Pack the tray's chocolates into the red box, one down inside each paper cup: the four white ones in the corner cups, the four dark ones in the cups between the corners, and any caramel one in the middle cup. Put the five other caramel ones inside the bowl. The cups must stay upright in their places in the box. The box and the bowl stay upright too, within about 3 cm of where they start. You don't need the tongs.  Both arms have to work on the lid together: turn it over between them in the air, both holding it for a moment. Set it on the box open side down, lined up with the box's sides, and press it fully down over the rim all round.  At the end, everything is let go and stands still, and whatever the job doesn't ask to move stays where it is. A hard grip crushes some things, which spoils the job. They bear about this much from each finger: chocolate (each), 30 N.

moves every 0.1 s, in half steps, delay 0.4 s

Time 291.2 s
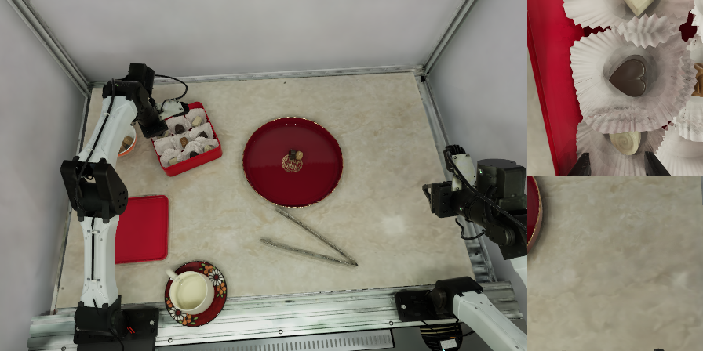C567 R602679321490578561599500516043 L422719382500598520543518412036

L509368509528502498513
L539382513532508496509
L567420511528512494500
L563474510518512495500
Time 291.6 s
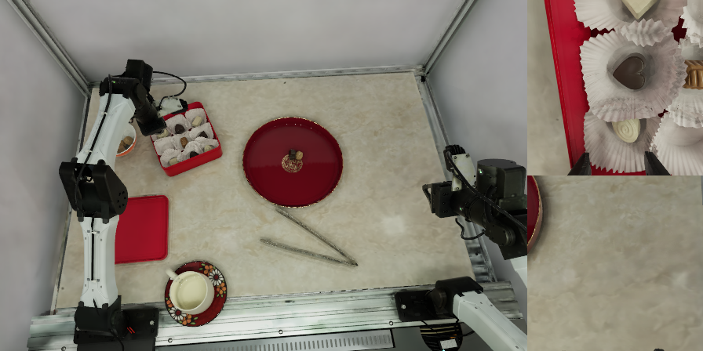C567 R602679321490578561599500516043 L422712382501597522543520412040

L583506516513514493500
L587514518511512489500
L585506518513510487500
L595498517513508483500
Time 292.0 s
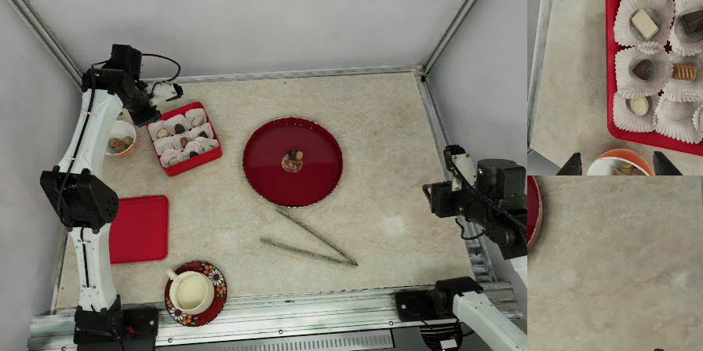C567 R602679321490578561599500516043 L427694382503593536541532414048

L601490515513508481500
L599480515513506479500
L599482511511506479500
L600484507509506479500
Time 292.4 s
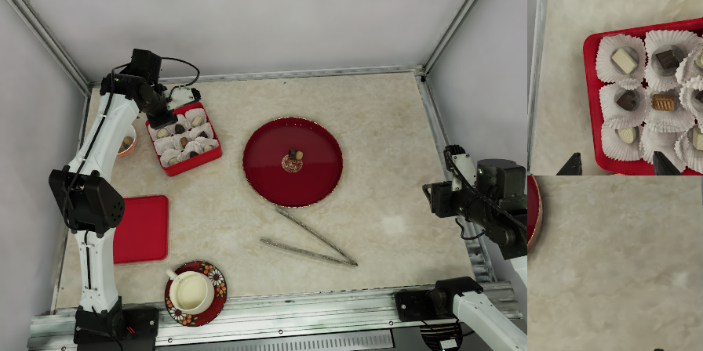C567 R602679321490578561599500516043 L439698382509593536535531412048

L596486507507504480500
L600488503505504480500
L604488501503504480500
L600494503501504480500
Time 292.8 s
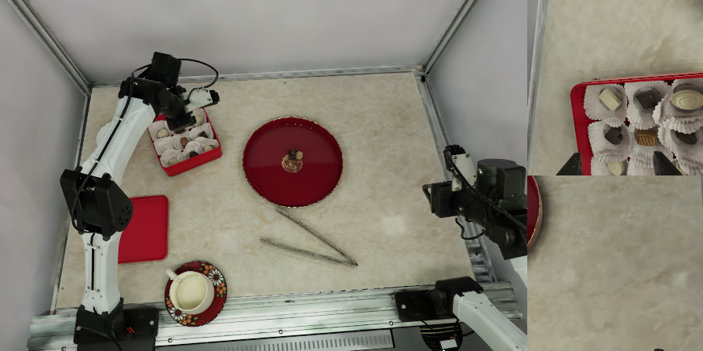C567 R602679321490578561599500516043 L452697381518591538533531411048

L600510497499506480500
L599536491493506483500
L593552488489506485500
L599558487489506485500
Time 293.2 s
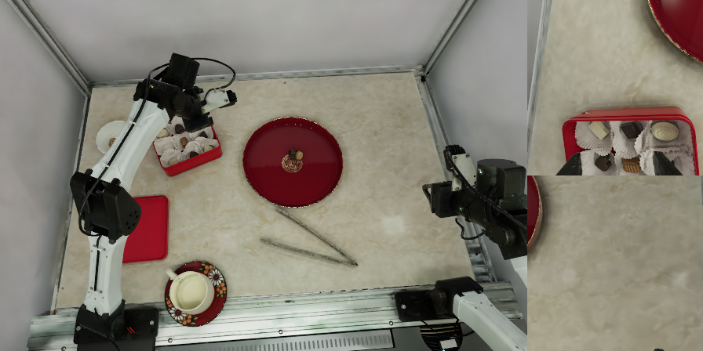C567 R602679321490578561599500516043 L466692379526588540531532410048

L601556487493506483500
L597546489495506484500
L599546489497506482500
L597554485497506482500
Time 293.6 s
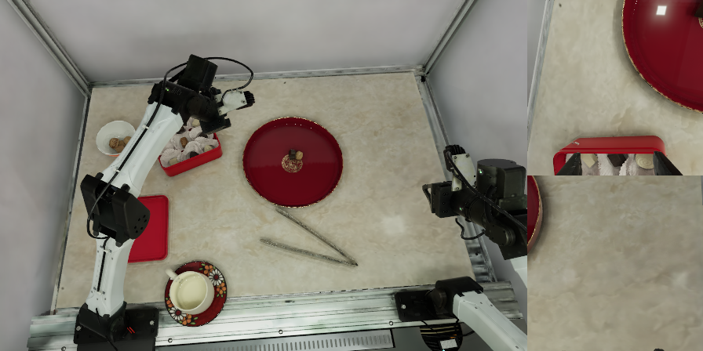C567 R602679321490578561599500516043 L479693375533587536529527408048

L593564484497506484500
L592570478495506486500
L593558482499508486500
L589552486501508486500
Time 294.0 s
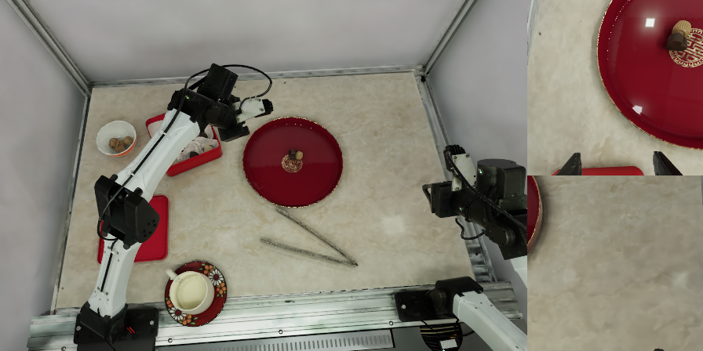C567 R602679321490578561599500516043 L492694371541585534526525407048

L569552493501504488500
L557564494497504492500
L546568497496502496500
L544564499496504496500
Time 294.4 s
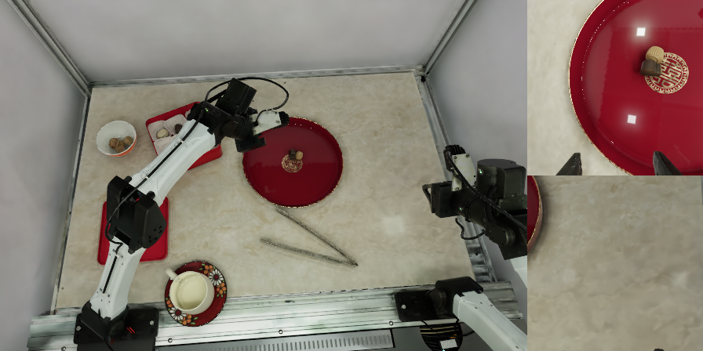C567 R602679321490578561599500516043 L503699365546583531522523405048

L542564497
L540562495
L536560496496502498500
L532560498
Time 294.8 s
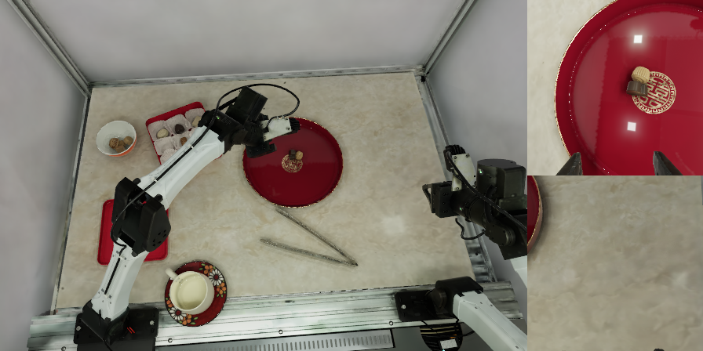C567 R602679321490578561599500516043 L509702363549582530520522405048

L530562498496502498500
L528564498
L526562498
L524558502
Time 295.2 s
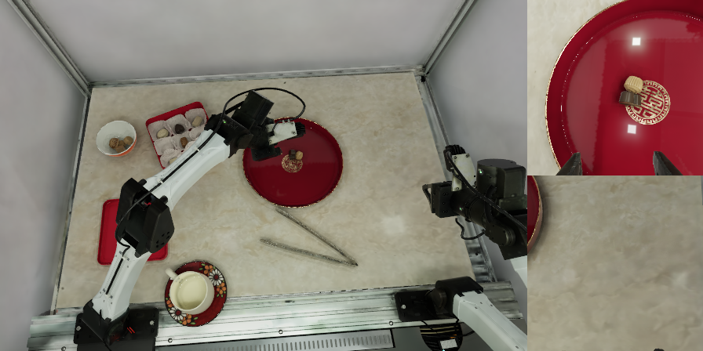C567 R602679321490578561599500516043 L512704361550582529519523404048

L522554504
L518552505
L516552505
L516550505
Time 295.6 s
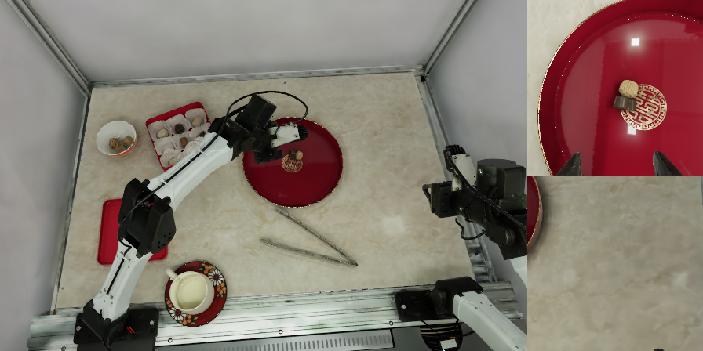C567 R602679321490578561599500516043 L514705360550582528518523404048

L516550505
L514546503
L510530499
L508506501
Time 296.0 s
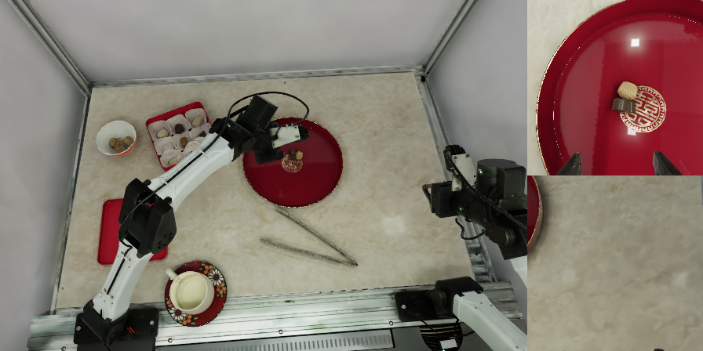C567 R602679321490578561599500516043 L514706361551581529518523404048

L506486502
L502486502
L500488502
L498488502
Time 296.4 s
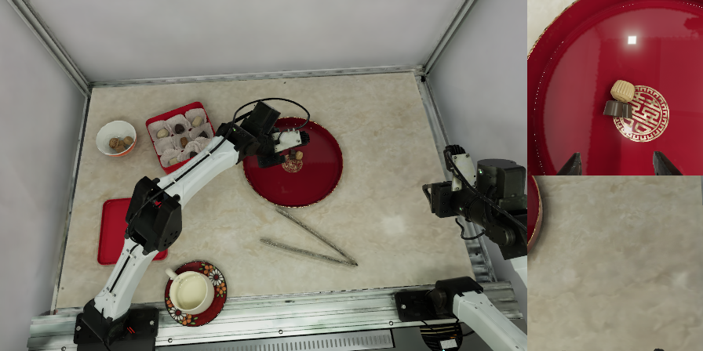C567 R602679321490578561599500516043 L516714361550583526518520404048

L498490500
L498490502
L498490500
L498490502
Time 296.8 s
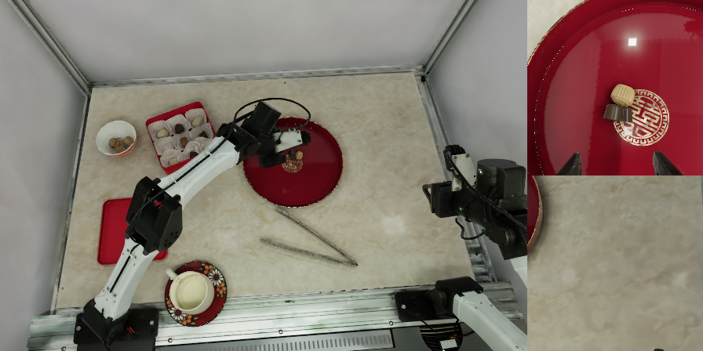C567 R602679321490578561599500516043 L516713361550582527518520404049

L498490500
L498490500
L498490500
L498490500
L498492500
L498492500
L500490500
L498492500
L498492500
L498494500
hold
L498504500
L498508498
L498508498
L512528503
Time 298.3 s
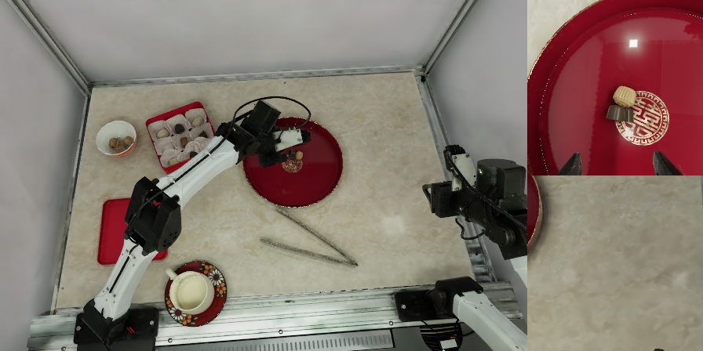C567 R602679321490578561599500516043 L516711361551581528518521404049

L520544507
L523550510
L529560514
L531570512
L529572510
L525566510
L523556510
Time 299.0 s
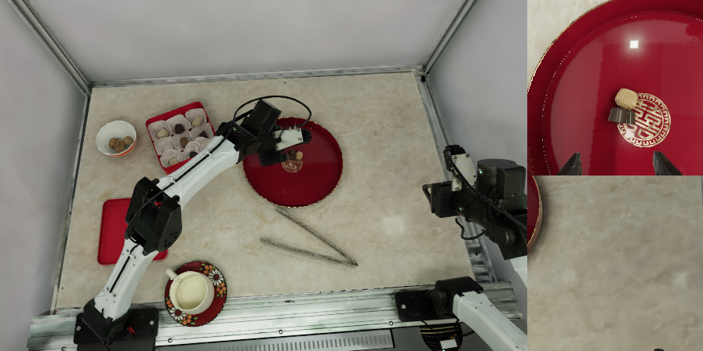C567 R602679321490578561599500516043 L518712362552581528518521404049

L523550512
L519544511
L517548509
L517552509
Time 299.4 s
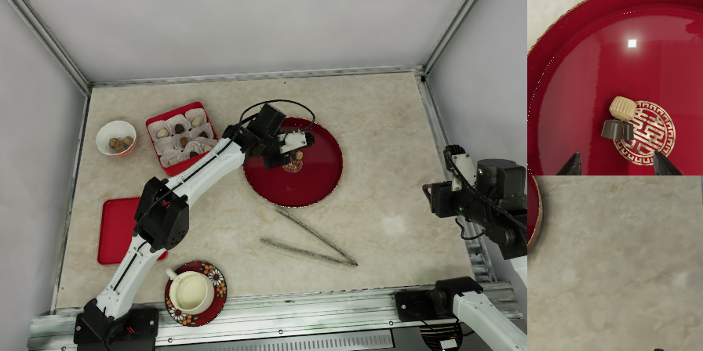C567 R602679321490578561599500516043 L520718362551582526517520404049

L515552509
L515550509
L512546505
L510540505
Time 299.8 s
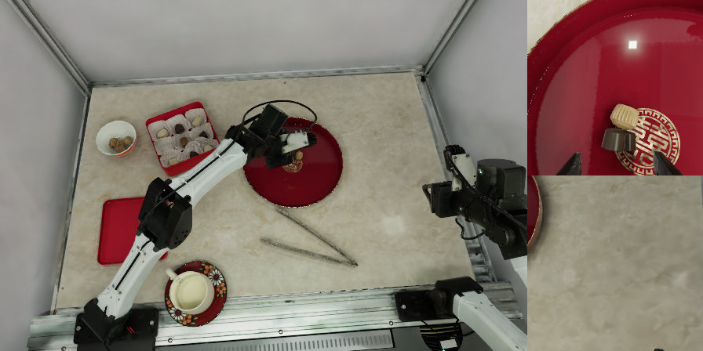C567 R602679321490578561599500516043 L522719363552581527517521404049

L510538505
L510538505500498502495
L510538507500498502495
L508536505500500502494
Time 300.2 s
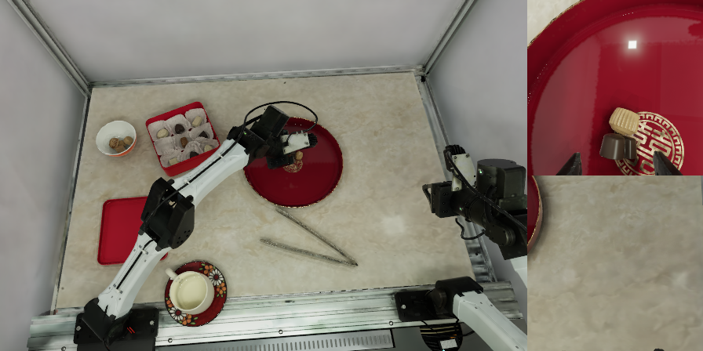C567 R602679321490578561599500516043 L522720363552581527517520404049

L504526504500498502494
L500510504502498502494
L502494506504498500494
L500494504502500500494
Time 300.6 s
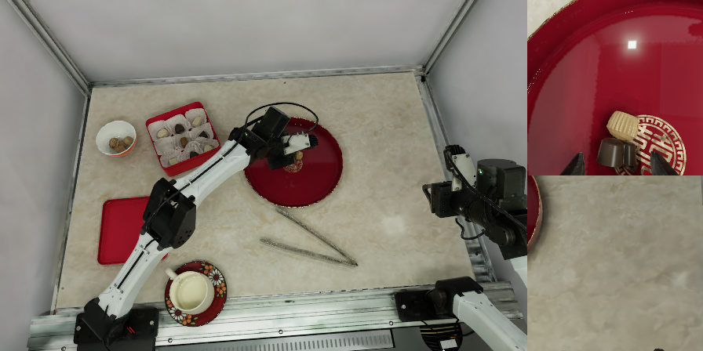C567 R602679321490578561599500516043 L523724363551582526517520404043

L500494502502500500494
L500496502500500500494
L498498500500500500494
L500498500500502500494
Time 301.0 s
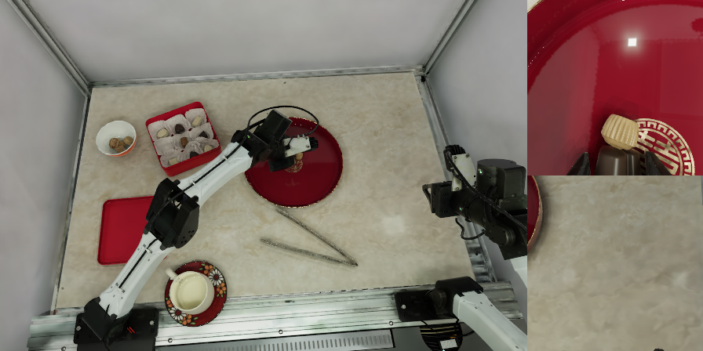C567 R602679321490578561599500516043 L523725364550582527518520404035

L498502498498502500495
L498502498498502500495
L498502498498502500507
L498502498
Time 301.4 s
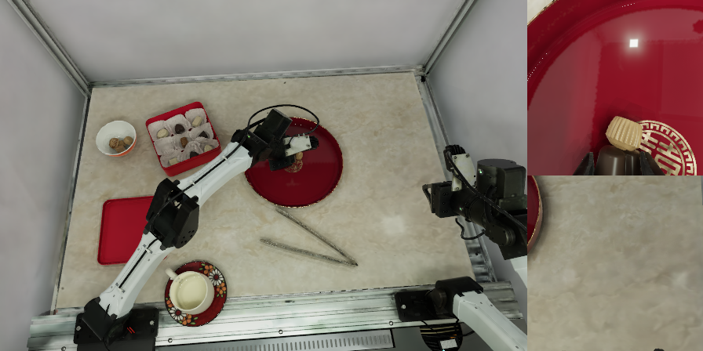C567 R602679321490578561599500516043 L524725364551582527518521404030

hold
L498502498
L498504496
L498504496
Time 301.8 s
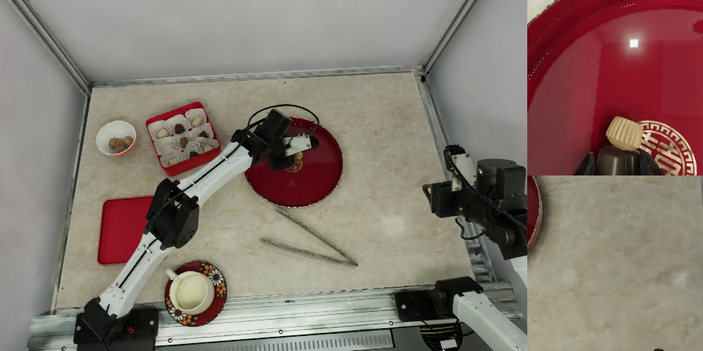C567 R602679321490578561599500516043 L524724364551582528518521404030

L500504496
L500504496
L500504496
L500504498
